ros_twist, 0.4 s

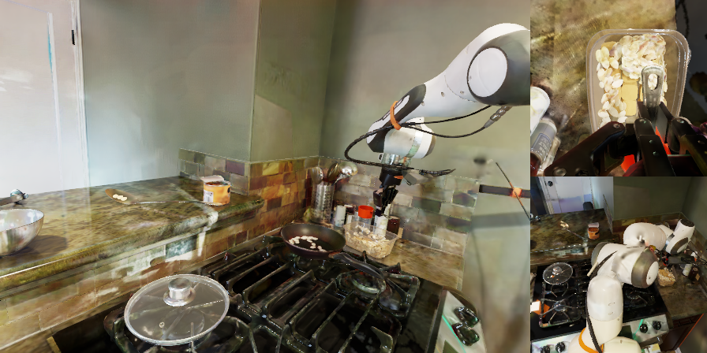R 452 -476 149, 13 -3 -99, 20 98 0, 14. Camera 215 494 425, 61 -77 -19, -77 -63 8

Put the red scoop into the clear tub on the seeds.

twist: {linear: {x: 0.004, y: 0.001, z: -0.054}, angular: {x: 0.00, y: 0.00, z: 0.00}}
gripper: {position: 0.000}
